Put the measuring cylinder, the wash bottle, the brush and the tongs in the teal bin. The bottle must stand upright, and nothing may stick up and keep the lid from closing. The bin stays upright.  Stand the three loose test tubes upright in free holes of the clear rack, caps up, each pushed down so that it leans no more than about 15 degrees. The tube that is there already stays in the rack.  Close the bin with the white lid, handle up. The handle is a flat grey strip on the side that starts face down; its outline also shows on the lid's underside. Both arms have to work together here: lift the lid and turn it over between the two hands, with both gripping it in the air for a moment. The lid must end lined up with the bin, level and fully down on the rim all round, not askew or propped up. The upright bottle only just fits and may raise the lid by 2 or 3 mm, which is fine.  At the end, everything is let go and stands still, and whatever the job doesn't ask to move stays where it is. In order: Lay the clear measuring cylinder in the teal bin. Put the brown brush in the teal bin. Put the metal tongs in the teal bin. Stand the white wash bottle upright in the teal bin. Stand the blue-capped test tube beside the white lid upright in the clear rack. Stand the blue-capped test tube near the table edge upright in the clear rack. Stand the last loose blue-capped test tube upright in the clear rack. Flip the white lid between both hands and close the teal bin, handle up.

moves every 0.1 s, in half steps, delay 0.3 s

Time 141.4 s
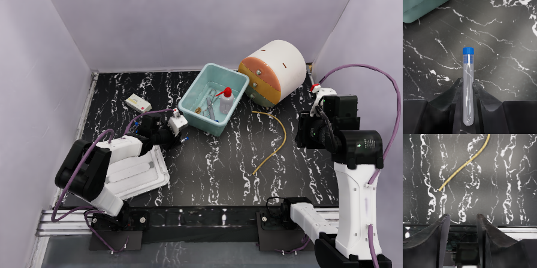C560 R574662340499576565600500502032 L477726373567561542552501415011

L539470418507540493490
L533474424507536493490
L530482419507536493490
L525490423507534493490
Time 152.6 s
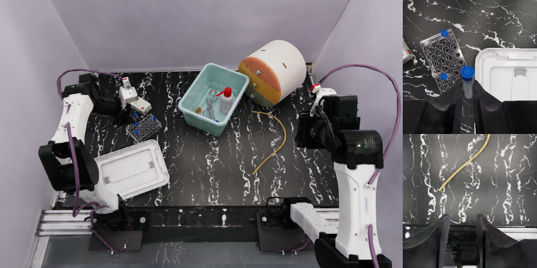C560 R574662340499576565600500502033 L435693381571564531539502408011

L480512535530502448490
L488516525530500458490
L496514515527500469490
L498512508524498474490
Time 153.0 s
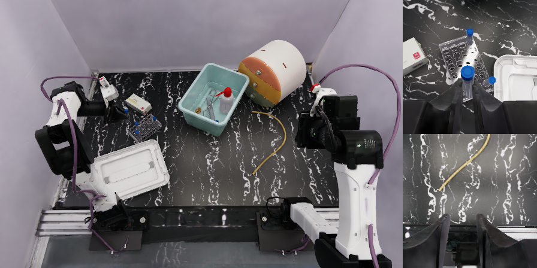C560 R574662340499576565600500502033 L425699389583543536541497409011

L499508506517498479490
L498510501515496483490
L500508500513496484490
L502508499513496487490
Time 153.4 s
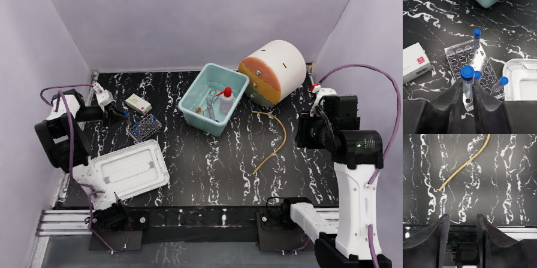C560 R574662340499576565600500502033 L424704391587531537539499408011

L499502503511496488490
L498504504511496488490
L498506501511496488490
L497508499510496486490
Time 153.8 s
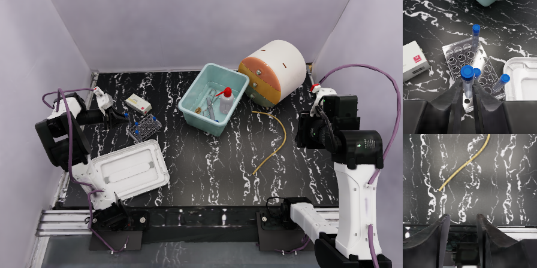C560 R574662340499576565600500502033 L424707390588529537539499408011

L499510498508494487490
L498504501508494487490
L500498500508494487490
L499490503509494489490
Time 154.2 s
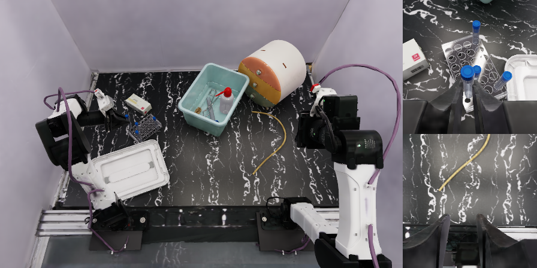C560 R574662340499576565600500502033 L424709390588529537539500408011

L499488503508494487490
L500488500508494487490
L500486500505494487490
L500486500507496488490
